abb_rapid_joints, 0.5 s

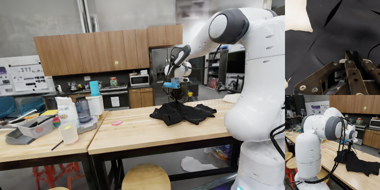R joints -9 5 6 -118 -2 125 70, 572 -31 135, 1 0 -100, 95 30 1, 9. Camera -216 455 451, 94 -24 -25, -27 -96 -9
MoveAbsJ [-9.2,5.3,6.3,-117.9,-1.7,125.3,69.8], vmax, fine, tool0;
g_MoveTo 9.3;

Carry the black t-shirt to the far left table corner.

MoveAbsJ [-3.9,14.3,7.8,-104.3,-1.9,122.9,89.6], vmax, fine, tool0;
g_MoveTo 0.0;
